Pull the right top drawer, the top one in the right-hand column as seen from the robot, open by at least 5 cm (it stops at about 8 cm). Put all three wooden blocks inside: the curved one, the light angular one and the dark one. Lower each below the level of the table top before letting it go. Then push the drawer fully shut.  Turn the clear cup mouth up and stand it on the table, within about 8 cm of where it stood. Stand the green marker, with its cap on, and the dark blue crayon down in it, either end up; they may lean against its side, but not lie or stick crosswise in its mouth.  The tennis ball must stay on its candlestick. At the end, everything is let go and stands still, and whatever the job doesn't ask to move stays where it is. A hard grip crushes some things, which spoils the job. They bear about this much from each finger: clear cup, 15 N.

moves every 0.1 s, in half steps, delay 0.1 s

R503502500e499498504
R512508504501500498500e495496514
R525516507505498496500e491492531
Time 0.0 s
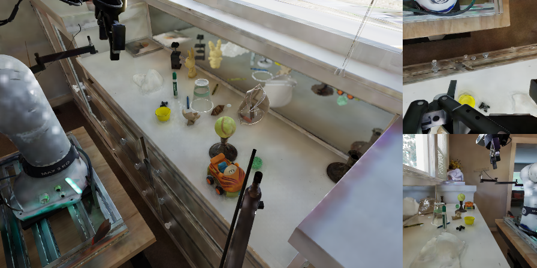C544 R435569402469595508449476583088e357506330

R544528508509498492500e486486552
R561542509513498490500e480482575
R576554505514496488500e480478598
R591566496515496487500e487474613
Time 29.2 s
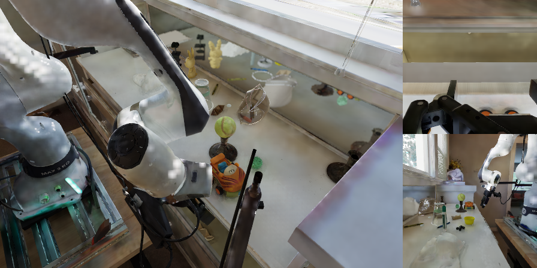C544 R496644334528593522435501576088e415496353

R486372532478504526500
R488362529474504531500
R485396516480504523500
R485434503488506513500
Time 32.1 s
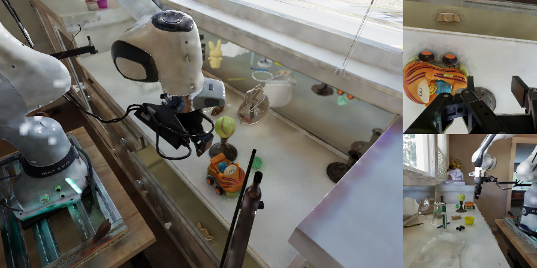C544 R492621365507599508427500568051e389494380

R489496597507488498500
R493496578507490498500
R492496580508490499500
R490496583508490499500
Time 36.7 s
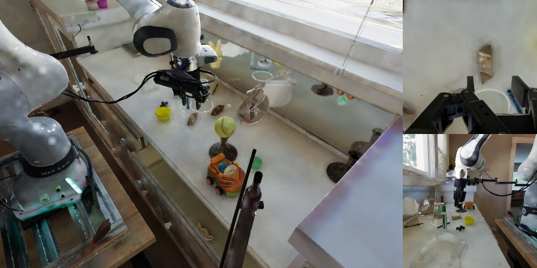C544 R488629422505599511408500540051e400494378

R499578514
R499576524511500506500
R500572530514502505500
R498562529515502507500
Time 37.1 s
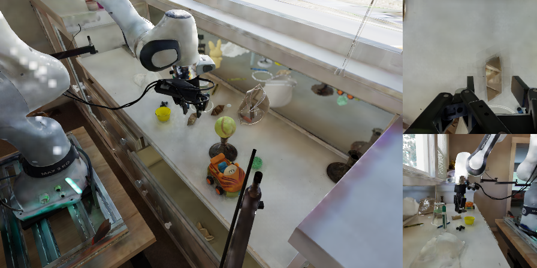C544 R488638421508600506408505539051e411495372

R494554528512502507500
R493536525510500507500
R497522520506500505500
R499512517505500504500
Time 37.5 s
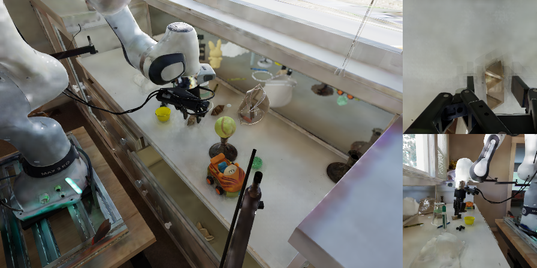C544 R488644422506599510408502540051e422498365

R500510513
R500510510503500502460
R500510510503500502460
R500510507503500502460
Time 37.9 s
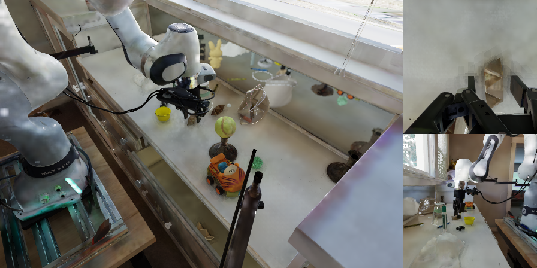C544 R488644423506599510408501540044e423498365

R500508507503500502461
R499504504502500501472
R499502502502500501479
R497502500502500501479
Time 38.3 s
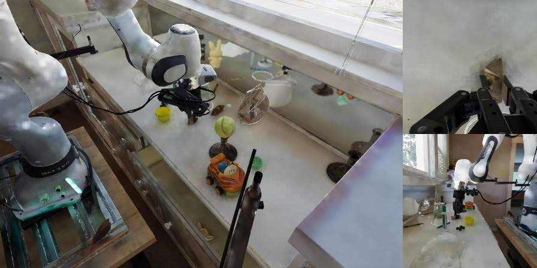C544 R488645424505599511408500540021e425499364

R497502500500500500479
R497502500
R497502500
R497502500
R497502500
R498476496
R499450494
R504436485
R509430464494496498490
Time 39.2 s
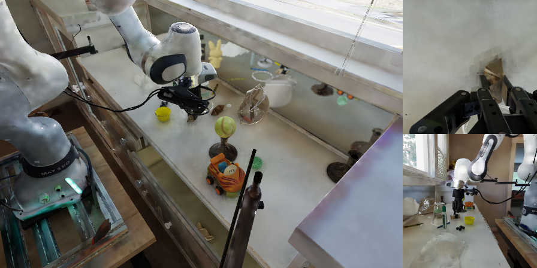C544 R488643427504599515409497541021e423498365

R513426447490496497490
R513420440488496496490
R509436452486494495490
R505452466488494493490
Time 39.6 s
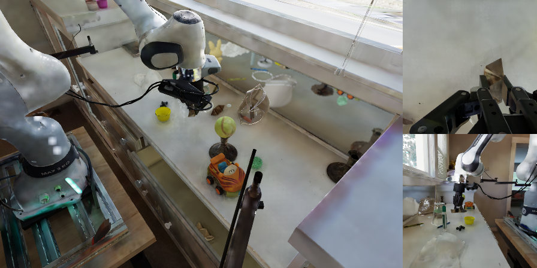C544 R490635423503599517409495542021e411495371

R500470480491494496490
R494482488496494499490
R493488490
R493490492
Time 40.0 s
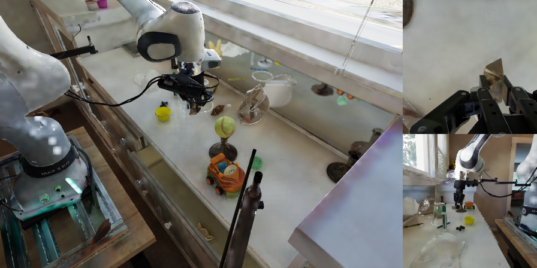C544 R491630420505599513409499541021e402494378

R496492492
R499492494
R500496497
hold
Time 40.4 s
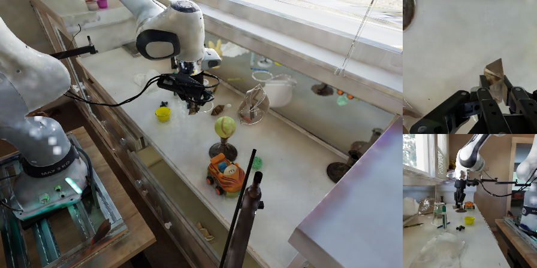C544 R490629419505599512408499540021e400494379

hold
hold
R498502503
R498502503
R499502502
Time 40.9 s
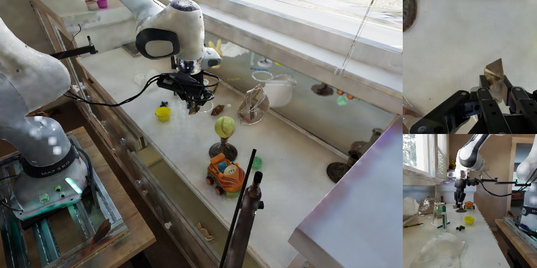C544 R490629419505599512408500540021e399494380

hold
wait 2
R495492474506512502490
R488482446514522505490
R489478439512522504490
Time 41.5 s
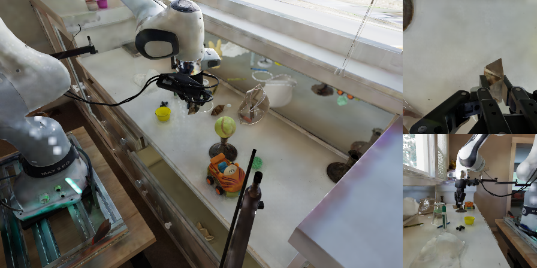C544 R490629418504599514409497542021e398494380

R487470425513524502490
R482466421513528502490
R479466426513526502490
R476466419513528502490
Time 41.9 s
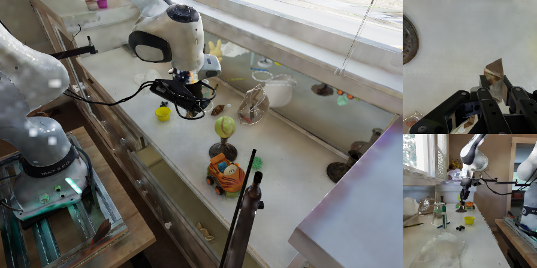C544 R489626408503597523416489554021e392494381

R473464417515532504490
R475470428515528504490
R474470422515528504490
R471470420519530505490
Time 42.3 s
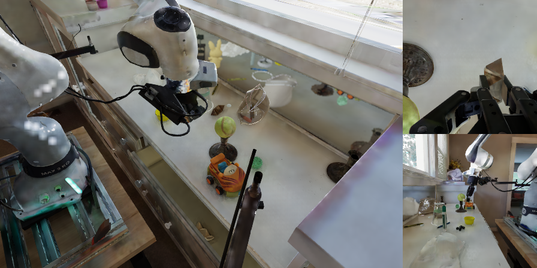C544 R487621397505595531426482565021e385495383

R474476435515524504490
R475476428518528503490
R474476422519530505490
R478482436515524504490
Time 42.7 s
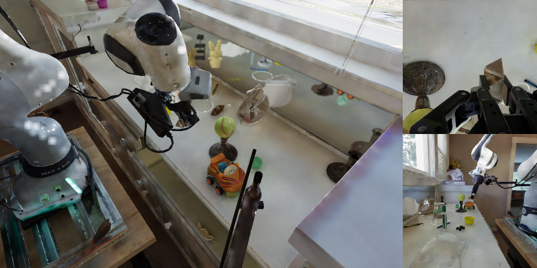C544 R484617387508592539436475572021e380496383

R478482430516526502490
R475480428519528502490
R472478421522532501490
R471478415523532503490
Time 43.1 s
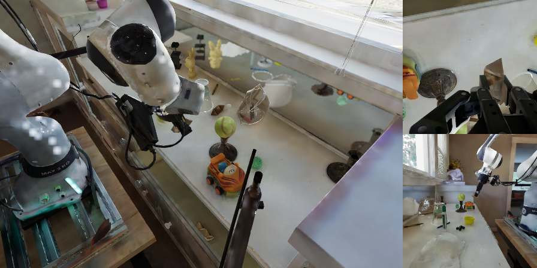C544 R482614378513588546446467577021e378496383

R473480417524532501490
R472482421523532500490
R473488419524534498490e510498500
R475494418526536499490
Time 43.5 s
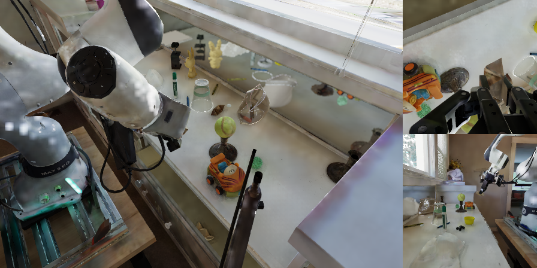C544 R480610366521582554458458581021e377496383

R477504417524534498490
R482516418524534498490
R488534423521532499490
R493548427521530499490
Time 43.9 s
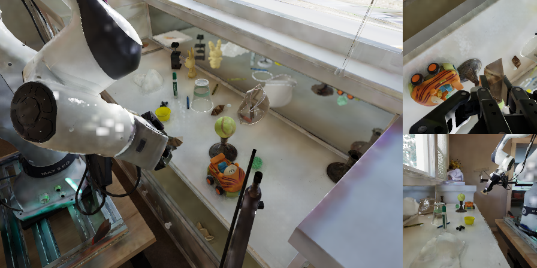C544 R478609354534575557471450582021e380495381

R501568430516526499490
R505582428513526500490
R511596433507522500490
R516604437507520500490
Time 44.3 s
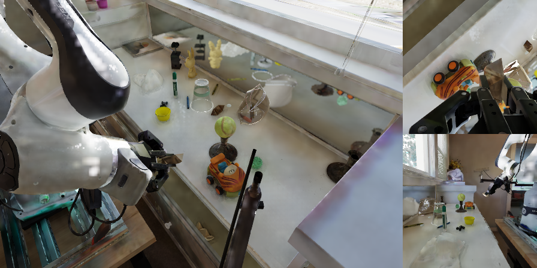C544 R479615345544569557480446581021e387493373

R513590447504514501490
R515594451503512502490
R516600449500512503490
R516598452500512503490
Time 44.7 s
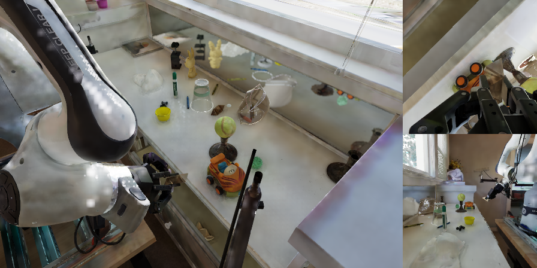C544 R482626339550567554484445582021e398492361

R516606452500512503490
R516612452499512502490
R515608454498512503490
R518612463499510504490
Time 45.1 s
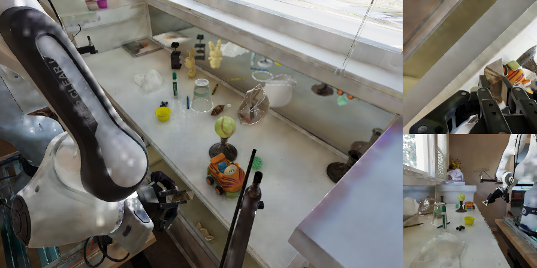C544 R486635334555566551488446583021e407494351

R522616471499510504490
R515596481501506506490
R519592502500504507490
R525586517500500507490
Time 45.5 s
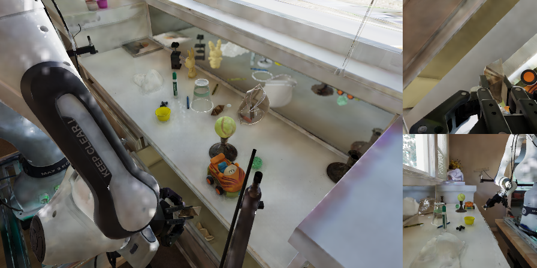C544 R490647329559565547491447584021e418500338

R520572520498500509490
R517568523500498510490
R511564521500498510490
R508560519498500509490
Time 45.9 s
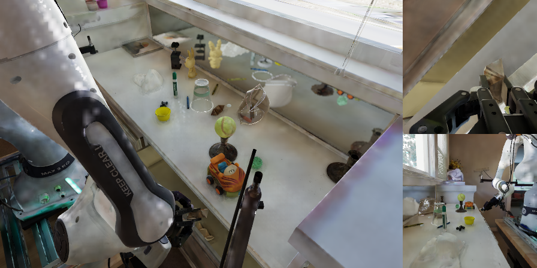C544 R495654332560565547492446584021e424504333

R502554514498500509490
R498550513498500509490
R499544514498498509490
R501544518500498510490
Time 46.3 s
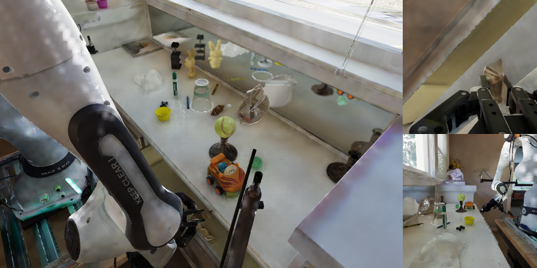C544 R498658333560565546492447584021e428507331

R501544518500496510490
R498544516500498510490
R496546512498498509490
R491542508498500509490
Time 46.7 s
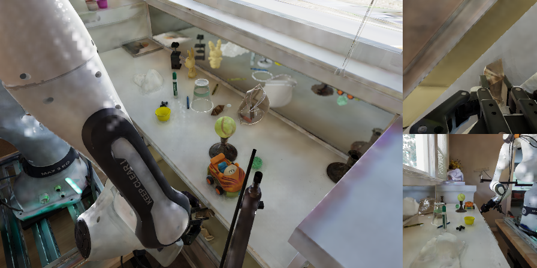C544 R500659336560565547491446584021e430508330

R485538506498500509490
R482534504498500509490
R480532503497498510490
R480530503497498510514
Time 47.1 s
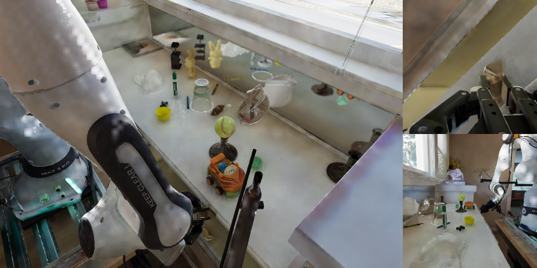C544 R501661336560564547492446584021e431509329

R480530503499498512514
R484526505501498508514
R489520504501498506508
R494512501
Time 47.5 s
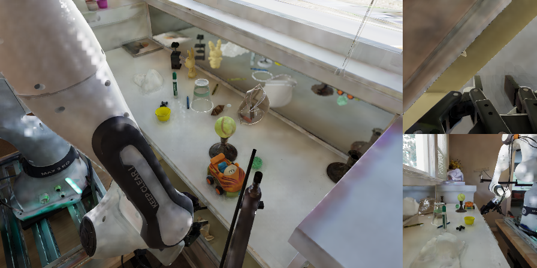C544 R500663337558567547493447585035e432510329

R497504498
hold
R497496498
R497496498
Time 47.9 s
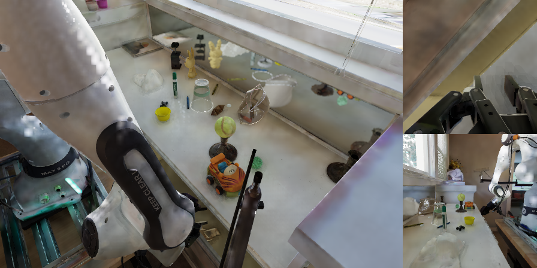C544 R499665337557567547493447584035e433511328

R496496499
R497496500
R499496502
R500494503
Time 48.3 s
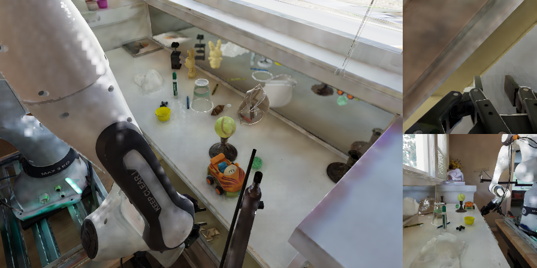C544 R499665336557568547493447585035e433511328

R500494503
R500494503
R500494500
R500494500
R500494500
R500494500
R499496502
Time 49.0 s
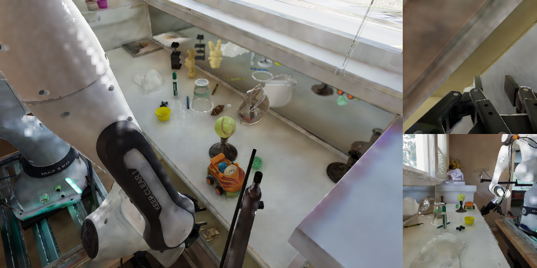C544 R499665336557568547493447585035e433511328

hold
hold
hold
hold
hold
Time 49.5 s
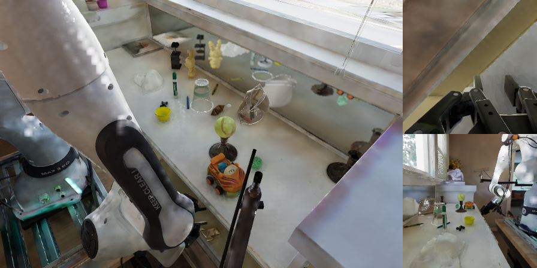C544 R499664337557567547493447584035e433511329

hold
R481476483
R461454465
R450434454
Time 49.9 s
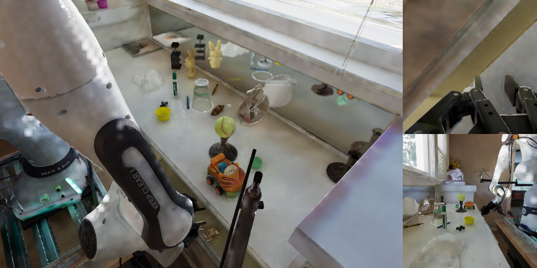C544 R498664336556567548493447584035e432510329

R443422449
R450422460494498501500
R461426473488492503500
R478428493478482506511
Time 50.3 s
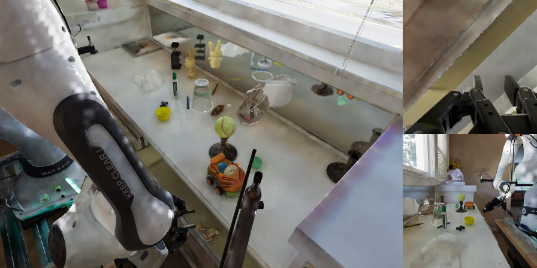C544 R490654329555568548492448585035e423503334

R491428506470474510511
R500434513463468512516
R510438520459466514507
R513442522458466513513
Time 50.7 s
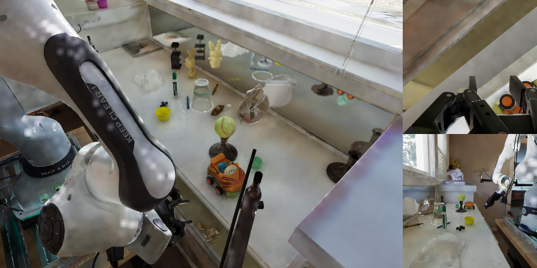C544 R489644330546576546481457589050e415497345

R514444521458466513507
R512446517458466513513
R513446515456466512507
R515446514457468510513
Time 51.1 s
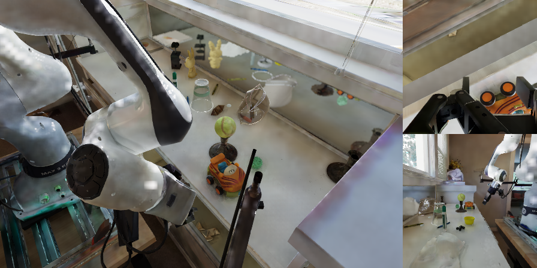C544 R491636334531587538466473590064e407494356

R516446515457468510507
R518446516458468508513
R521446516458466508507
R522446517458466508513
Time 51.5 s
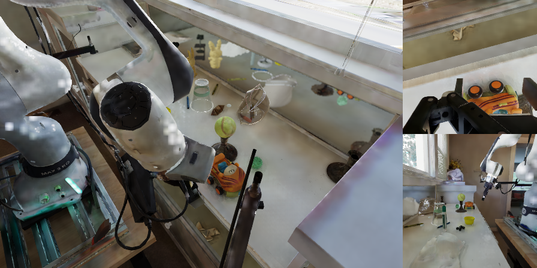C544 R492628337519595524451488586078e400492365

R524446518461464508507
R522458514474476505506
R520472507486486502500
R517486501494494501500
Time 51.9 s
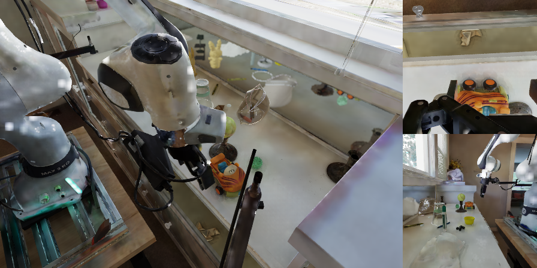C544 R493621340512599509438500579088e395493371

R515494497
R517498498
R517498498
R517498498
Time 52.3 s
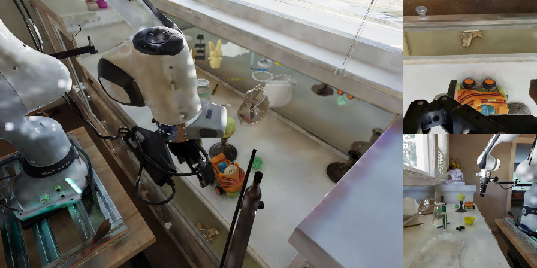C544 R493620340512599507437502578088e394493373

R514498498
R511502498
R507504500
R504504501
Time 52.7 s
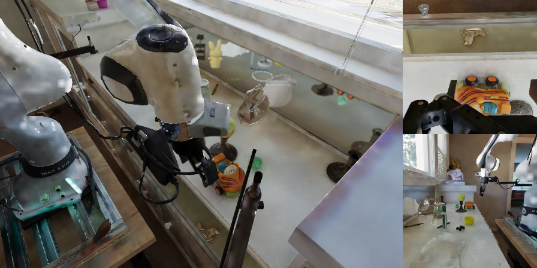C544 R495619340512599507437502578088e394493373

hold
hold
hold
hold
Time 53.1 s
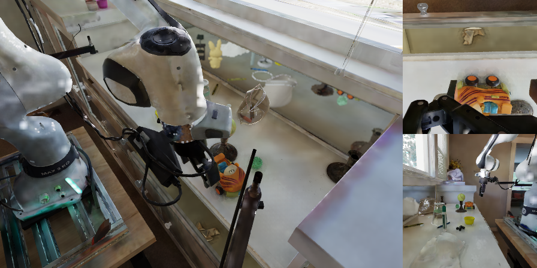C544 R495620340511599508437501578088e396493372

hold
R516488522501506506500
R533478543503514510500
R547470561503520515500
R557466571505524516500
R559468570505526519500
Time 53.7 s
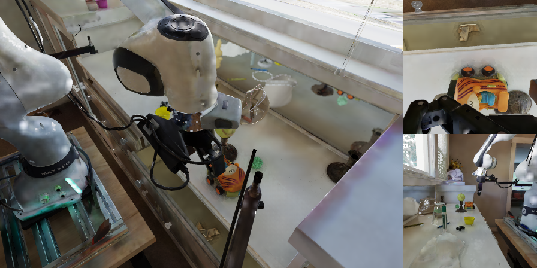C544 R499617346507599508441498581088e397493372

R561468572505528519500
R548478552506522515500
R549480555506524515500
R548480559505526516500
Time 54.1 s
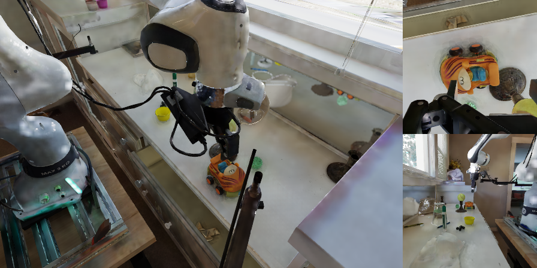C544 R507611356500600509451492587088e402493370

R549478568504528518500
R553476578504530518500
R553476583502532517500
R547482574503530515500
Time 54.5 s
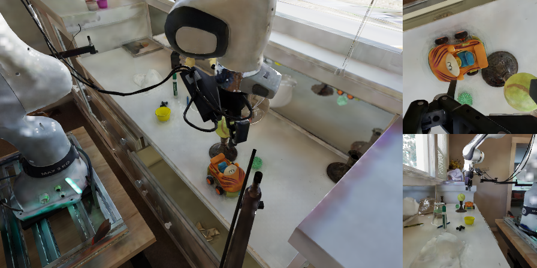C544 R513608365493599509464489593088e408494366

R543484578502532514500
R540486586501534516500
R531490571500526513500
R528492579499528512500
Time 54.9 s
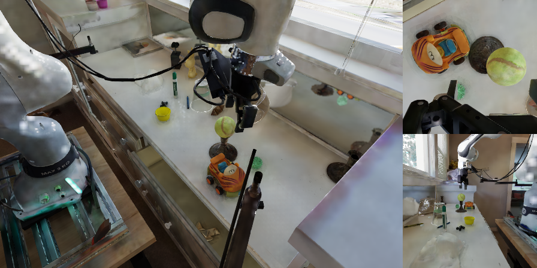C544 R519604375488599510479487597088e414495362

R523494583496532512500
R518496589492538511500
R513500595490540510500
R506508595490540507500
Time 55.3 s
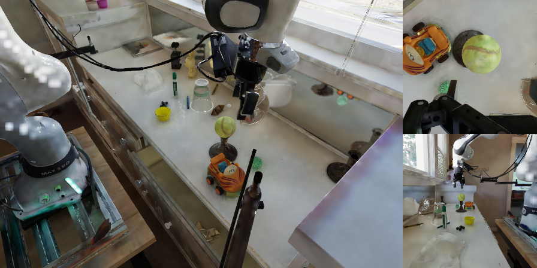C544 R522602386485599509496490599088e420497359

R500514593490540507500
R494524594489542504500
R491532594490544503500
R489542597491544498500
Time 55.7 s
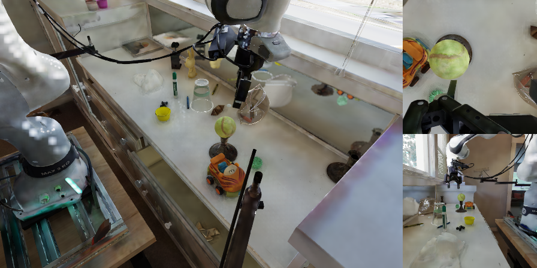C544 R522604398485599506517496599088e423498360

R489550597491544496500
R490544576494534495500
R485552572495532494500
R483558572494534491500
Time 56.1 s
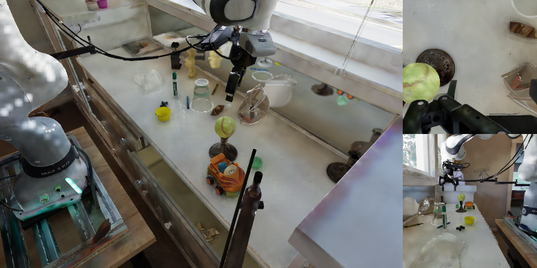C544 R521608411487599505536500593088e426499362

R482556567494532491500
R475564572494534491500
R474566571494536488500
R474566568494534488500
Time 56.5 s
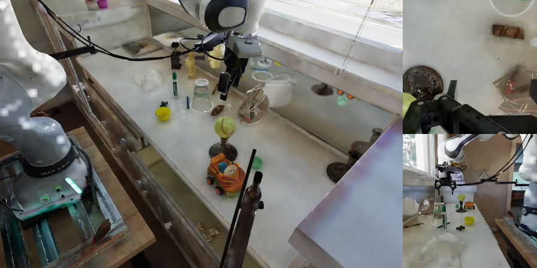C544 R519615421492600504551501586088e428501364

R478554551496526492500
R480548543498522493500
R486542535498520493500
R486542532499518492500
